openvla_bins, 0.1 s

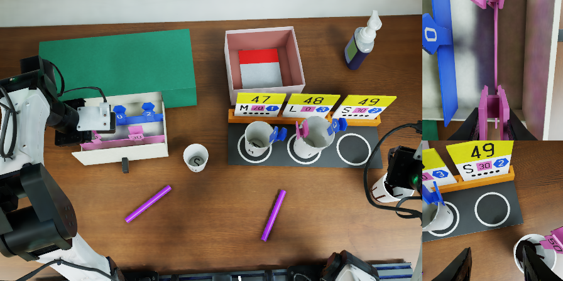R 378 32 696, 11 -30 95, 98 19 -6, 37. L -288 -16 843, 21 27 94, 12 95 -30, 17. Camera 897, 1 -36 -93

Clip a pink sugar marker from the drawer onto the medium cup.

128 128 128 128 128 128 99 128 129 128 128 128 128 28
